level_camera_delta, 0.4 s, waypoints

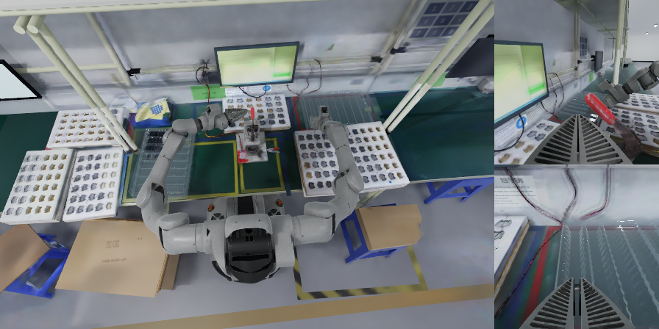R 391 1239 963, -5 67 74, 100 0 6, 7. L -19 1006 822, 87 18 45, 46 1 -89, 0. Camera 1290, -1 89 46, 100 1 0

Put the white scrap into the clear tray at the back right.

R497509499499499500498 L488502504500497498500
